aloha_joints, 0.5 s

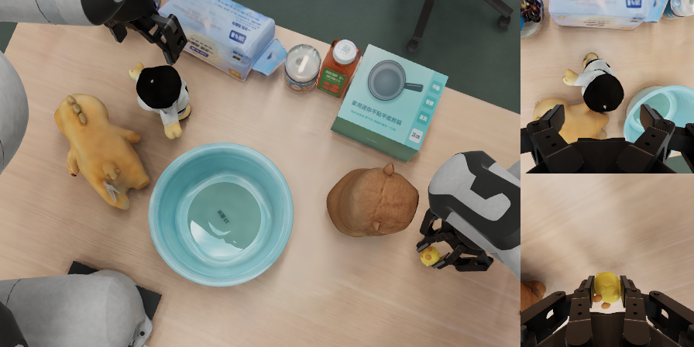R joints -5 6 -1 -154 12 135 -34, 299 -258 48, -40 18 -90, -46 -89 2, 29. L joints 25 -14 -17 -140 -10 117 -24, 409 290 243, -14 -11 -98, -11 -99 12, 85. Camera 147 8 1008, 18 7 -98, 35 -94 0
[0.444, -0.250, -0.292, -2.448, -0.176, 2.046, -0.411, 1.00, -0.087, 0.112, -0.016, -2.686, 0.203, 2.358, -0.588, 0.35]

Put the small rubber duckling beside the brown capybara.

[0.444, -0.250, -0.292, -2.448, -0.176, 2.046, -0.411, 1.00, -0.083, 0.189, -0.009, -2.655, 0.212, 2.422, -0.592, 0.00]
